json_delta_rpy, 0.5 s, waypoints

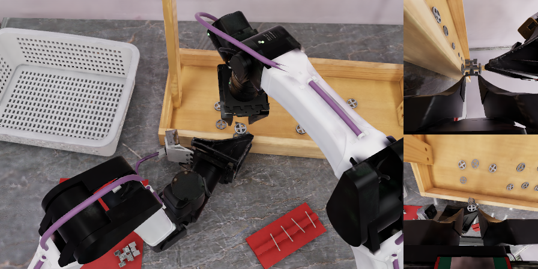R 404 -64 124, 32 4 -95, 11 -99 -1, 36. L 372 -76 74, 90 -44 -3, 2 -2 100, 31. Camera -23 -3 841, 47 2 -88, 3 -100 0

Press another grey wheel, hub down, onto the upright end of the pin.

{"right": {"position": {"x": 51.4, "y": -2.2, "z": -34.3}, "rotation": {"roll": -0.3, "pitch": -4.7, "yaw": -0.1}, "grip": 0.43}, "left": {"position": {"x": -9.6, "y": 7.3, "z": 9.4}, "rotation": {"roll": -0.1, "pitch": 0.0, "yaw": -0.1}, "grip": 0.00}}
